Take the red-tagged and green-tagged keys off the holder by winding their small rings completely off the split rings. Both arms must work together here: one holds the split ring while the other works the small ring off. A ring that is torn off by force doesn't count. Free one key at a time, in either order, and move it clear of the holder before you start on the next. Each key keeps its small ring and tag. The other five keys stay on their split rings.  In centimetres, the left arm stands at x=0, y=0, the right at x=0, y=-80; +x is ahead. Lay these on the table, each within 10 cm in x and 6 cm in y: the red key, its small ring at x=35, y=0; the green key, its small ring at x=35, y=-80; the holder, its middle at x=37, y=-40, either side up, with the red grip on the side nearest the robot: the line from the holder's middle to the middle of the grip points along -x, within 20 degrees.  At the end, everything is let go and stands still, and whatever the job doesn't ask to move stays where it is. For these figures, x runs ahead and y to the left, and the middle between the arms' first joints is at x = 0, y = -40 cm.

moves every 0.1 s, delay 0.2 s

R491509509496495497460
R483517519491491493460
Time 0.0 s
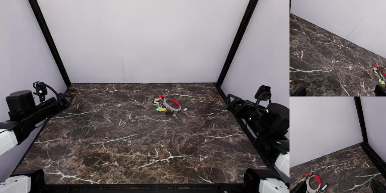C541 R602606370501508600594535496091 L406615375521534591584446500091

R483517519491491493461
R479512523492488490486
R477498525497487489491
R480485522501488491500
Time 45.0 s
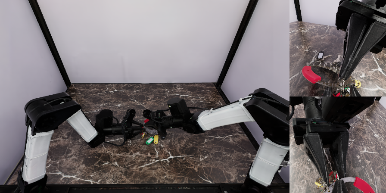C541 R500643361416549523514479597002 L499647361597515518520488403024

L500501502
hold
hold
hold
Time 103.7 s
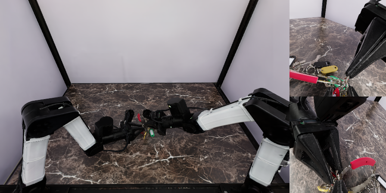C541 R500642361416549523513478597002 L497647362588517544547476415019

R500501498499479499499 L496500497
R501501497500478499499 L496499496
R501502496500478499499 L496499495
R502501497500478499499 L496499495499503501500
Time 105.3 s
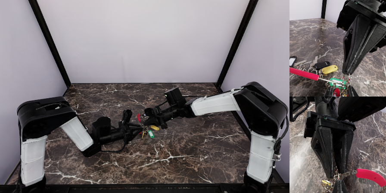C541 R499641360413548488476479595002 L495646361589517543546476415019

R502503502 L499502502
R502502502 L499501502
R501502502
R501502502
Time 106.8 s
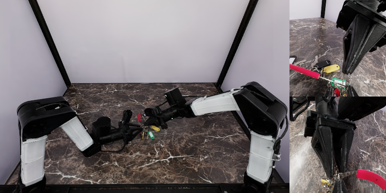C541 R499642360413548488476479595002 L495646361589517543546476415019

L501502500
R496498496 L505499494
R495497495501497502499 L507499492500504498500
R495496495501497503499 L507499491500504498500
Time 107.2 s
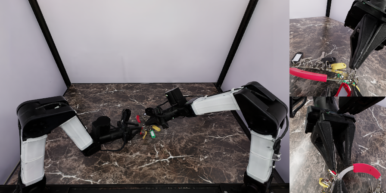C541 R501643362414550491478480596002 L493648363586519547551476417027

R495496495501497503499 L508498491500505498500
R496496496501498503499 L507498491501504498500
R496496497501498502499 L506498493501504498500
R497497497501498502499 L505498494501503498500
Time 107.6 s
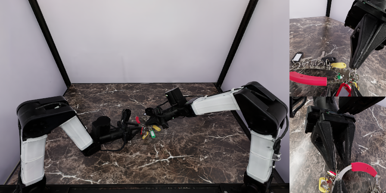C541 R501643362414550491478480596002 L493648363586519547551476417027

R498498497 L505497494501503498500
R498498497 L505496495501503498500
L503496497
L501498499
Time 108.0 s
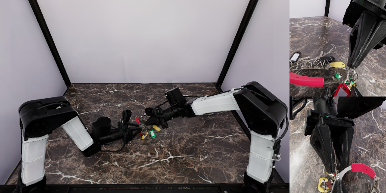C541 R500642362414549490478479595002 L494648362587519546549476416027

hold
hold
hold
hold
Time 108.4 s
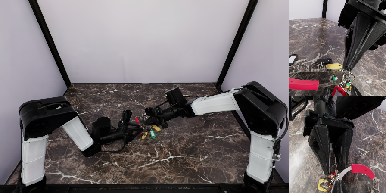C541 R500642362413549490477479595002 L495647361588517544547476415027

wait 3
L493501498
L485502494
R490500502500503500499 L477502496503503502500
R480500503500505500499 L471500499506507502500
R471500505500508500499 L468493506511509502500
R466501510500510499499 L468489506514512501500
R474498516501511500499 L481488498512511501500
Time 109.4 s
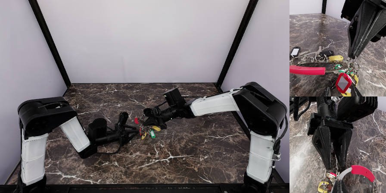C541 R497642360413548489477480595002 L488650361588520542546477414027

R474492521503512501499 L484487495513513500500
R476489522503512502499 L486487494512512500500
R475489521503511502499 L484488496512512501500
R480490520503509501499 L486489498510508501500
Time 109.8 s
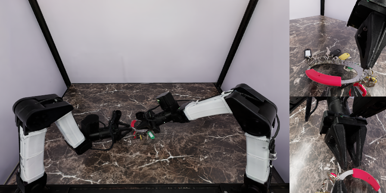C541 R490645358414550492480482596002 L481650364591518537540484410027

R482491518503509501499 L489490496509508501500
R484490518503508501499 L492492494507508501500
R484490518503508502499 L490494495506507501500
R484490517503508502499 L488495498505505501500
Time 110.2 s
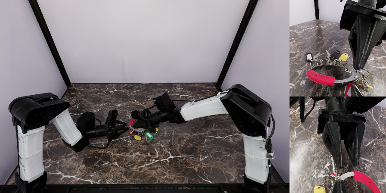C541 R486645359414550496485482597002 L478649364594516531533491406027

R484490516504508502499 L489495497505505502500
R483489516504508502499 L489496497504505502500
R484488517504507502499 L491496497504505502500
R487488517504506503499 L494497496503504502500
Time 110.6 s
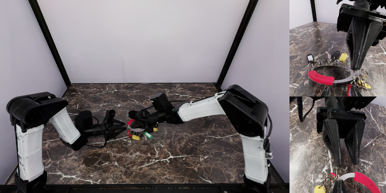C541 R483645360414551498488482598002 L475648365595515528529496404027

R491488517504506503499 L496497496501503501500
R493489516503505502499 L498497496
R493489515503505502499 L498496498
R494489515503505502499 L498496498
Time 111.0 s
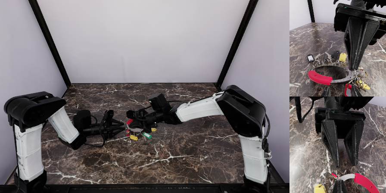C541 R481645360414551500489482598002 L474648364595515526526498404027

R495490513503504502499 L497497499
R497494509502503501499 L498498499
R498497505 L498502499
R499499502 L499504498
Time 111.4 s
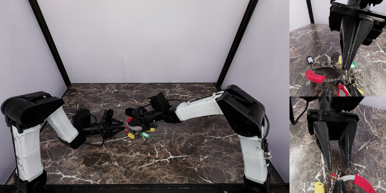C541 R480643363413550504492480598002 L473646364596514525526499403027

L499503498
L500502499
hold
hold
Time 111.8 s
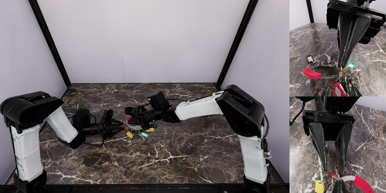C541 R479643364413549505494479598002 L473647364596515525525498403027

hold
R500500498500507500499 L500500501498500500500
R500500497500515500499 L501500502495501499500
R501501497500521500499 L501500502492502498500
R503501494500525500499 L501499503490502498500
R505493499500528501499 L502498505489502497500
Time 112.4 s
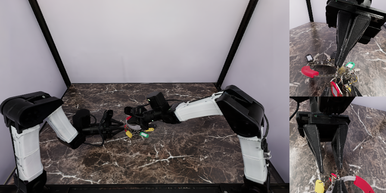C541 R478644364414550511500479598002 L473647363596516524525497403027

R506484504502530503499 L503498506488502497500
R506481507503531503499 L503498506488502496500
R507484506502531503499 L503499505487502497500
R509487506502524502499 L503500504490502497500
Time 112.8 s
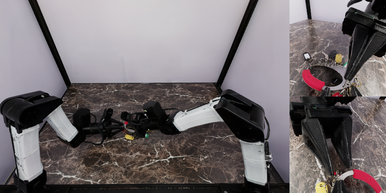C541 R477647361419552528520479596002 L473647364596516521523489403027

R511488507502517502499 L503502503492501498500
R511488507502510502499 L503501503495501499500
R510488504501506502499 L502502504496501499500
R509489503501504502499 L502502504497501499500
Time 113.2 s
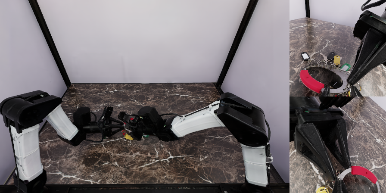C541 R476646361426551544538478590002 L473647364597515519522482404027

R509489502501503502499 L502502504497500499500
R507490501502502502499 L502502503
R505492502 L501502502
R502496502
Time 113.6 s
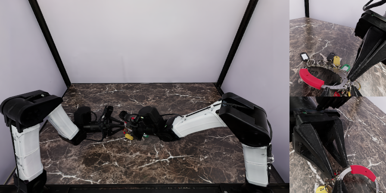C541 R478644361427551546541478589002 L473647364597515518521480404027

hold
hold
hold
R500502501
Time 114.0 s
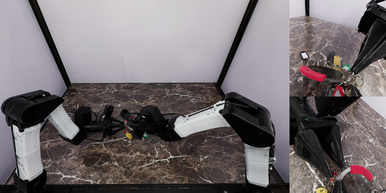C541 R478642361427549548542477588002 L474647365597515518521478405027

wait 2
R500502500
R500502499
R500502499
R500502499
R500502499 L499500502501498500500
R500502499 L498501504501496500500
R500502499 L499502504500493500500
R500502499 L500502503500490501500
R500502500 L500503501499492501500
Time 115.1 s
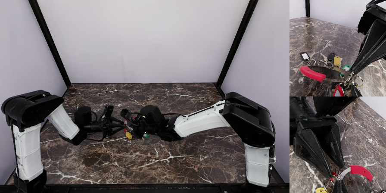C541 R478642362427549548542477588002 L474647365597514519522479405027

L500503498498494501500
R500502500 L500501498499496500500
R500502500 L499501498499497500500
L499501498
